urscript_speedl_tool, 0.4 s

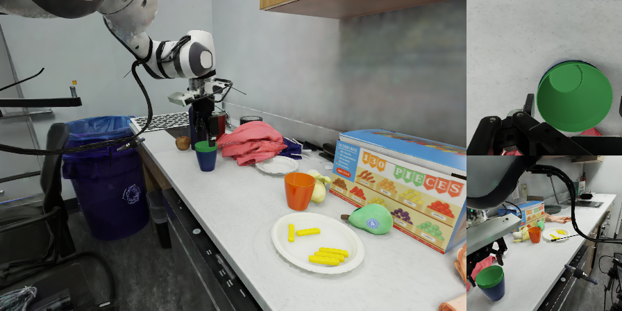R -99 263 781, 0 100 -1, -53 1 85, 88. Camera 357, -1 37 93, 100 1 0

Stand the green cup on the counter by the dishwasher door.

speedl(in_tool([0.002, -0.002, 0.011, 0.00, 0.00, 0.00]), a=5)
rq_move(0)
